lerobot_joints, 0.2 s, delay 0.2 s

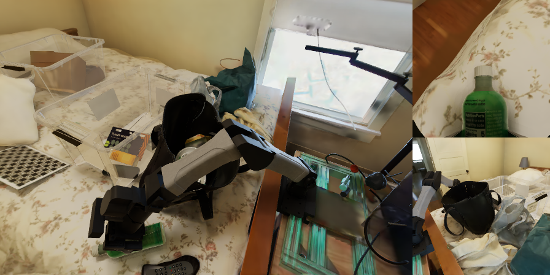R joints 44 145 113 -23 1 0, 421 397 44, 43 38 -82, 68 -73 1, 58. Camera 132 553 677, 31 -71 -63, -90 -44 6
{"j1.pos": 43.6, "j2.pos": 145.1, "j3.pos": 112.8, "j4.pos": -22.8, "j5.pos": 1.0, "j6.pos": 0.4, "grip.pos": 78}

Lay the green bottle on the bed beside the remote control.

{"j1.pos": 43.7, "j2.pos": 144.2, "j3.pos": 112.4, "j4.pos": -23.1, "j5.pos": 0.9, "j6.pos": 0.6, "grip.pos": 31}
